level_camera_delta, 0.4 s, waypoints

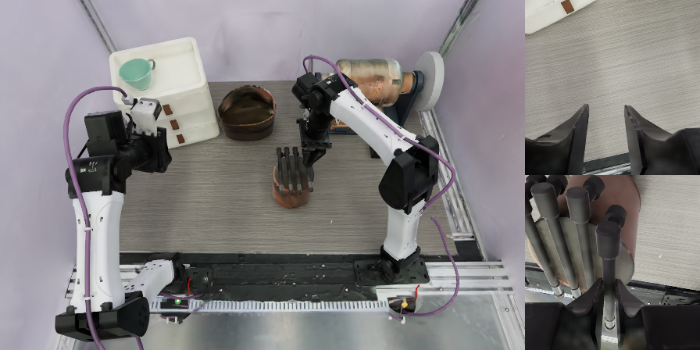R 98 740 461, -16 99 1, 99 16 4, 11. L -273 625 413, 17 65 74, 98 0 -22, 32. Camera 909, -3 87 49, 100 4 0

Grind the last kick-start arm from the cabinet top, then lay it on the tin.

R498510504506501504489 L500500500500500501501
